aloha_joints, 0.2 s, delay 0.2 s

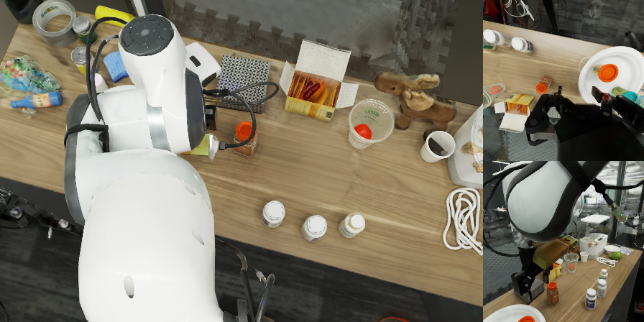R joints 33 24 -8 -113 2 137 13, 556 259 198, 1 -1 -100, -17 99 -2, 69. Camera 259 62 1082, 28 8 -96, 26 -97 0
[0.568, 0.412, -0.134, -1.980, 0.036, 2.391, 0.232, 0.85]

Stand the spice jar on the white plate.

[0.478, 0.461, -0.138, -1.947, 0.068, 2.403, 0.111, 0.85]
